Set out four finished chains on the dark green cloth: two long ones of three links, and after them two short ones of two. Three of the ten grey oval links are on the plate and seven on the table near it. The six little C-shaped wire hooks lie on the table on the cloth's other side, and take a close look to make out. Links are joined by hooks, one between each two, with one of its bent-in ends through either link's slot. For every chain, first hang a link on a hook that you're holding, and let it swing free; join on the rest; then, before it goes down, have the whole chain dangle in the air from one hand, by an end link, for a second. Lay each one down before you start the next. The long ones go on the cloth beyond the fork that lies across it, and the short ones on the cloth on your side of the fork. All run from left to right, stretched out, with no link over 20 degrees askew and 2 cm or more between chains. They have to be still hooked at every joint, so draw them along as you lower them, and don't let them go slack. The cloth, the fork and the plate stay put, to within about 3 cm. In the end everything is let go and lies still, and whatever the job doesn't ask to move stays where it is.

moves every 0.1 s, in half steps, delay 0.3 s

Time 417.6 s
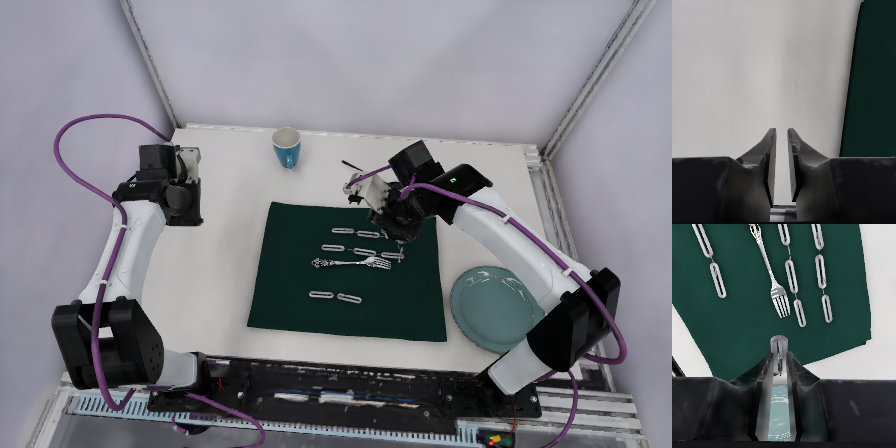C557 R531680364461588527533487593012 L423687377500583556600500500011

R563556480485486474500
R563558480486484472500
R570568477484484468500
R558556479485488474500
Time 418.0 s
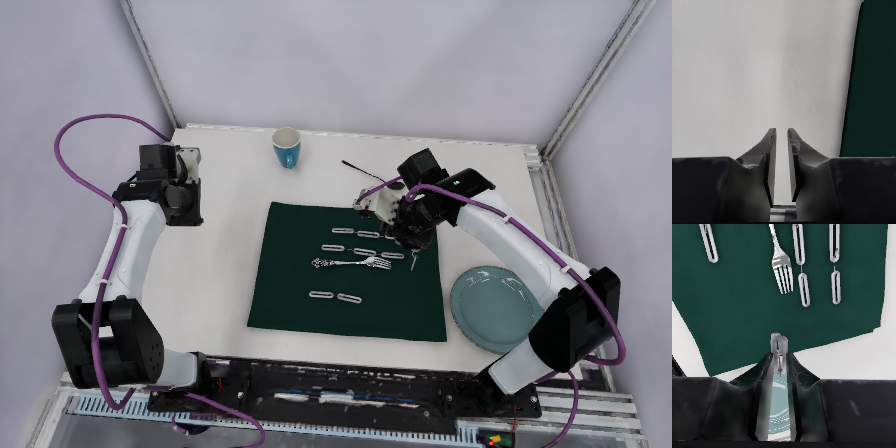C557 R538686362468592521527488596012 L423687377500583555600500500011

R550550483485488474500
R544548485484488475500
R543552483482488474500
R544554481479490474500
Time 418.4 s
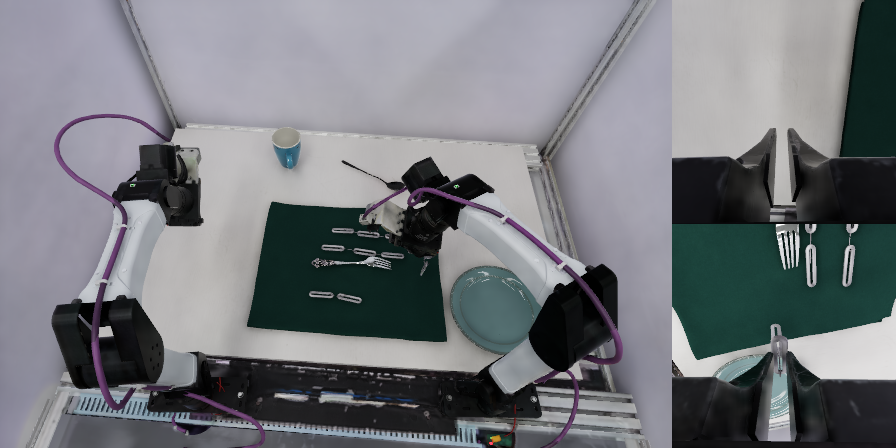C557 R546693360477596516519488597012 L423687377500583555600500500011

R540550480481492476500
R534542481483494480500
R532540481481494478500
R530540480481492476500
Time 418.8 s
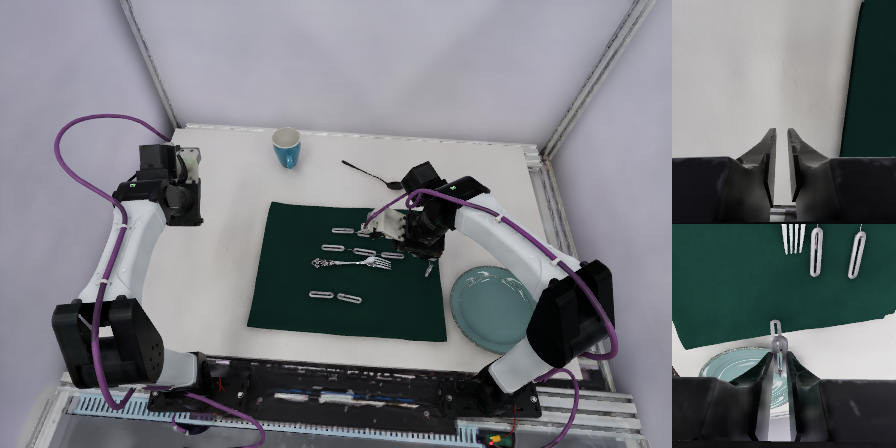C557 R549696360483598514514489598012 L423687377500583555600500500011

R530542477479492472500
R528540476477490470500
R525534477479492474500
R520526477483492480500
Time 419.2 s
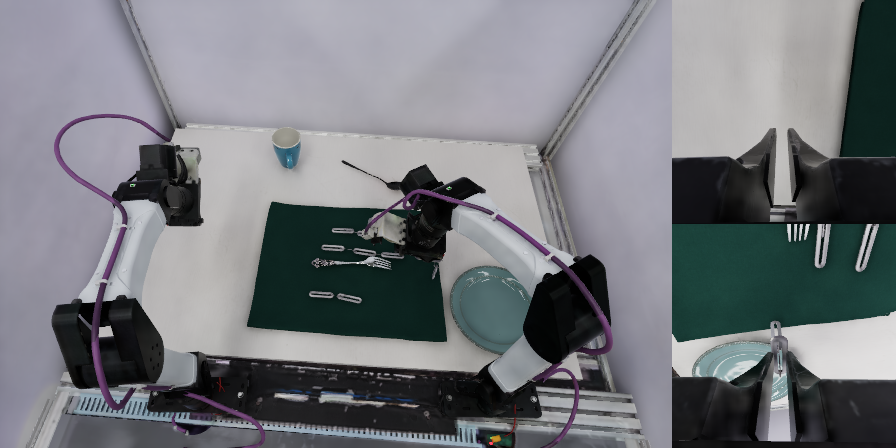C557 R551699360489599511511490599012 L423687377500583555600500500011

R516518482486494485500
R513514482487496488500
R513514482487496490500
R512514481487496490500
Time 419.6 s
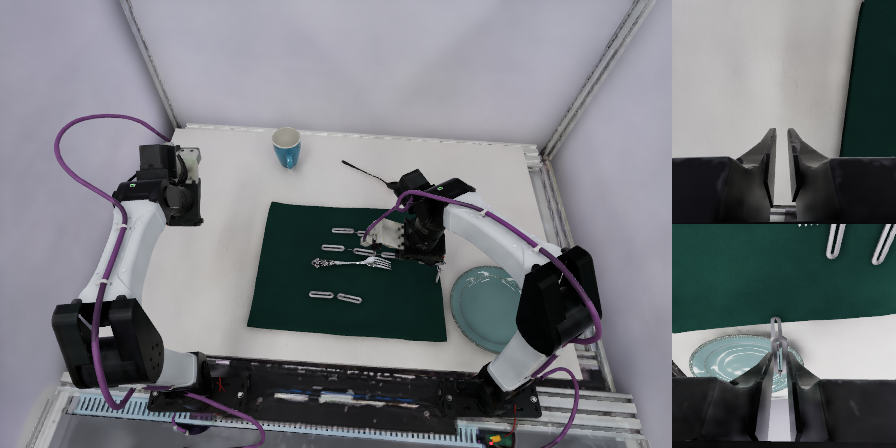C557 R553702360497600508507493599012 L423687377500583555600500500011

R509512484489498492500
R507510488492498494500
R503504492495500496500
hold
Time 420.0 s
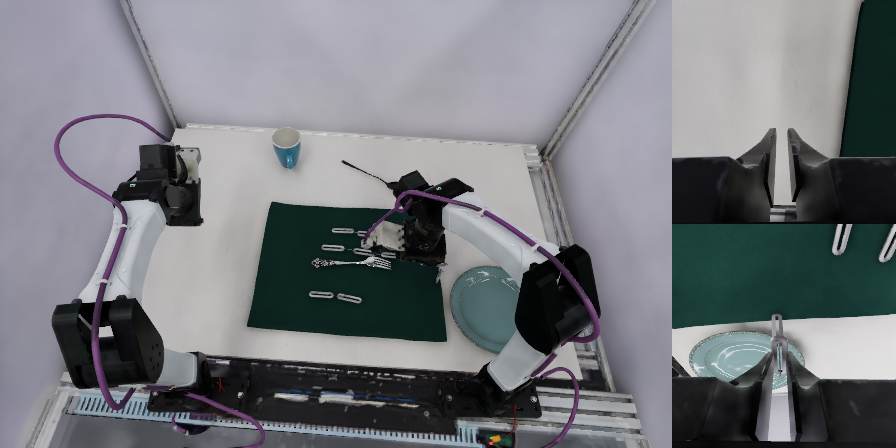C557 R555703358500600504506496600012 L423687377500583555600500500011

hold
hold
hold
hold
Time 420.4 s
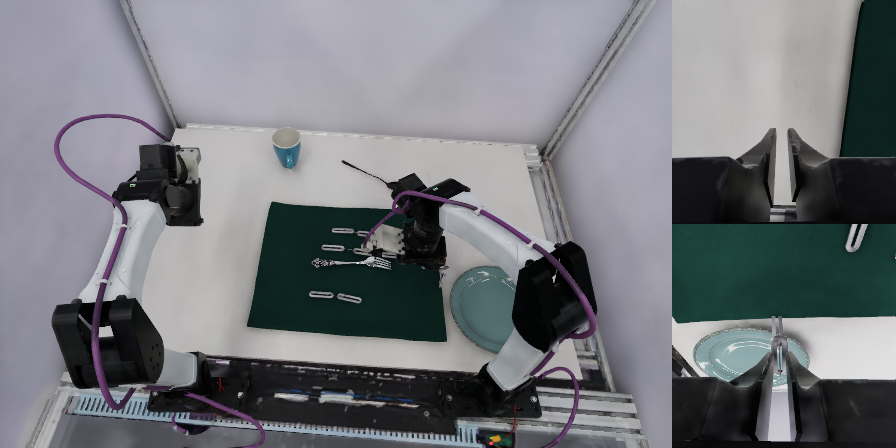C557 R555703357502600502506498600012 L423687377500583555600500500011

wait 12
R485504504
R472506504
R456510505
R449514504
R441516505
R437516507
R431518508
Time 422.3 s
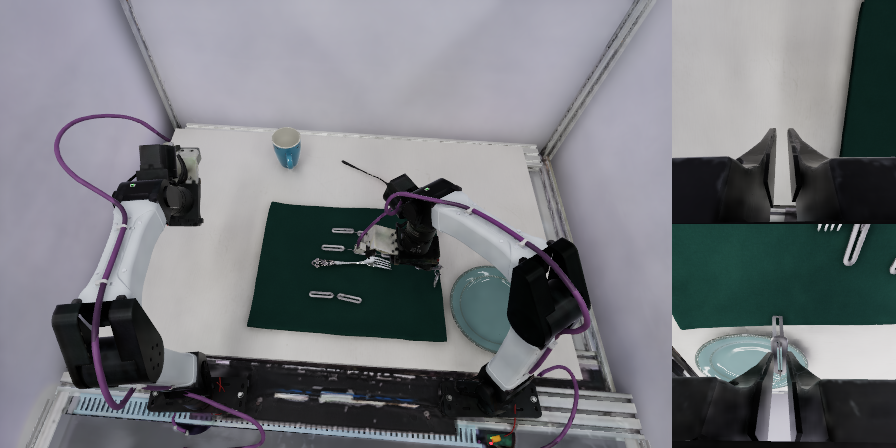C557 R551704357502600501504499600012 L423687377500583555600500500011

R430522510
R431530508
R433538509
R438548509
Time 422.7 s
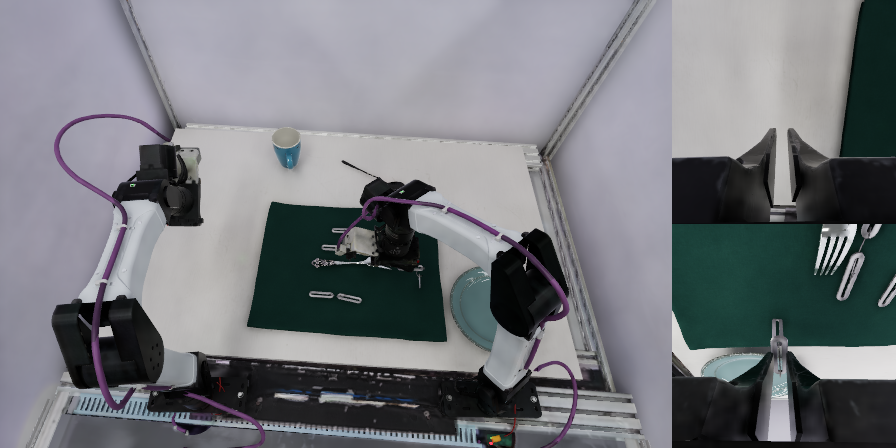C557 R540707358502600501503499600012 L423687377500583555600500500011

R443554509
R443550509
R440544513503504502500
R439534514505504504500
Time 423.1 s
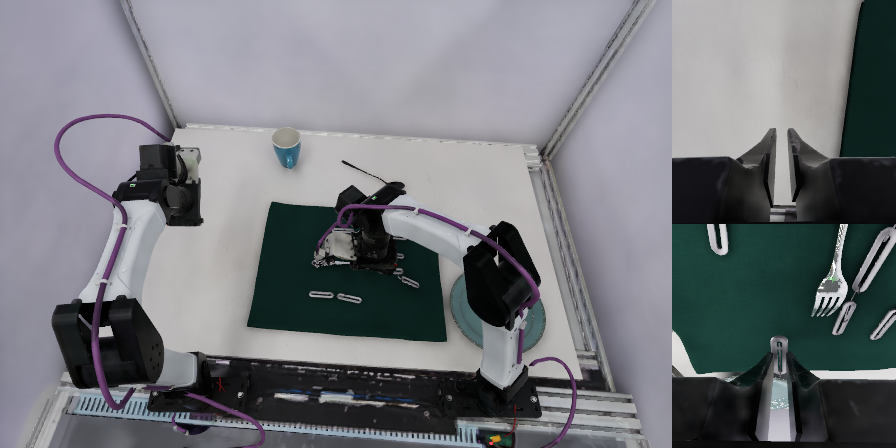C557 R529714358503600500504500600012 L423687377500583555600500500011

R440530513505504504500
R451528508
R460526507
R468526506
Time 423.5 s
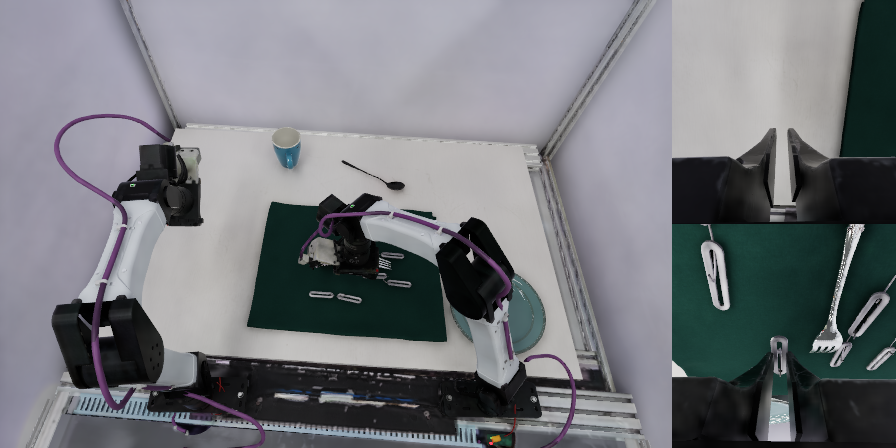C557 R520720359503600501504499600012 L423687377500583555600500500011

R472524507
R472520507
R472516507
R472512507
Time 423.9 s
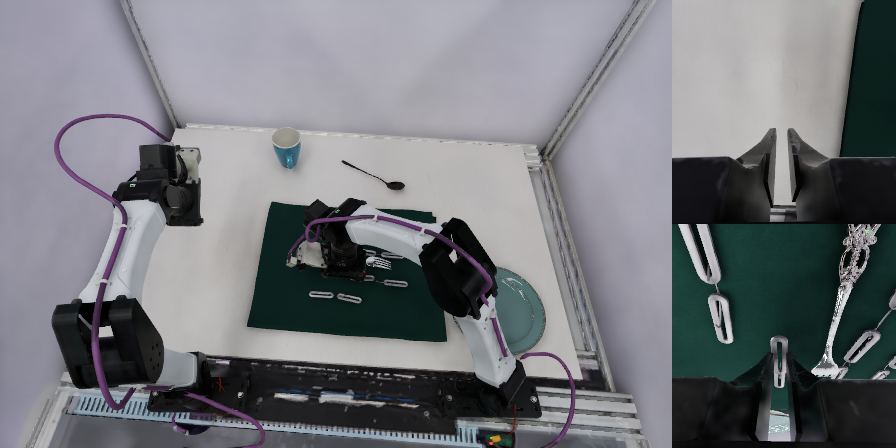C557 R515724359503600501505499600012 L423687377500583555600500500011

R475508506
R485504504
R489502502
R490502500
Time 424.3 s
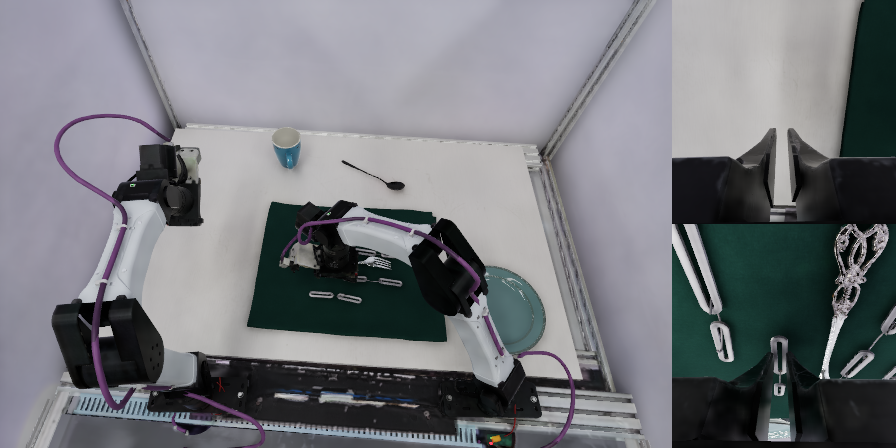C557 R510726360502600502505498600012 L423687377500583556600500500011

R493504500
R495504496
R499504494
R501504496
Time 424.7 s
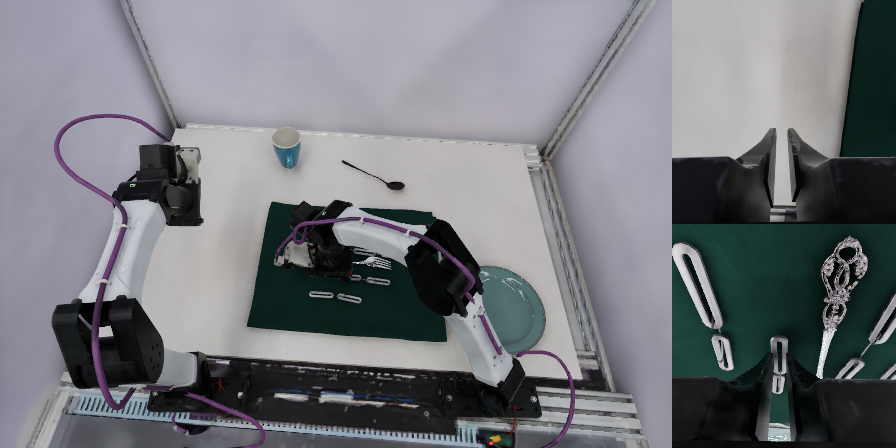C557 R507726361500600503505497600012 L423687377500583556600500500011

R504502495
R506502495
R508502496
R508502496
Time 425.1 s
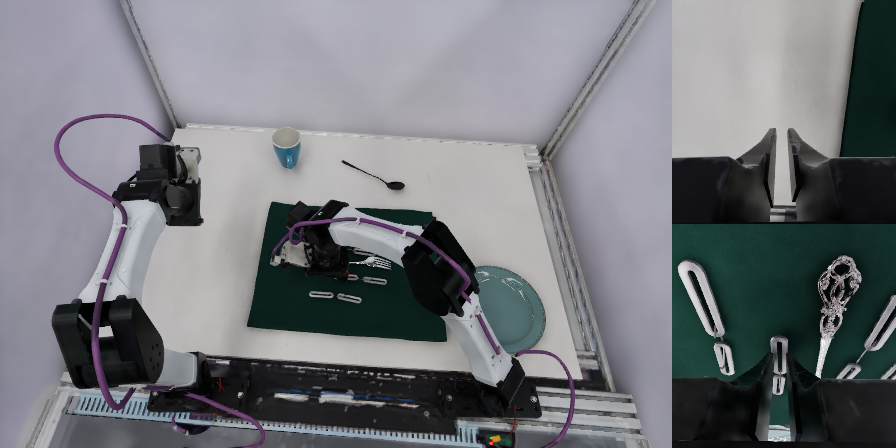C557 R505726361500600503506497600012 L423687377500583556600500500011

R508504496
R508504496
R507504498
R504502498
